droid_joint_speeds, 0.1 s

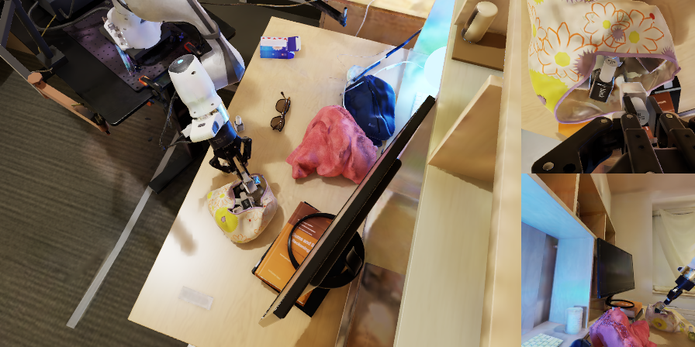R joints -32 34 19 -120 15 190 -25, 690 -194 143, 59 -7 -80, 18 98 5, 17. Camera 1074 -530 1138, -31 33 -89, 74 67 -1

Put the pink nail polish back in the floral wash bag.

[0.06, 0.10, -0.04, 0.10, 0.01, 0.02, 0.01, 0.91]
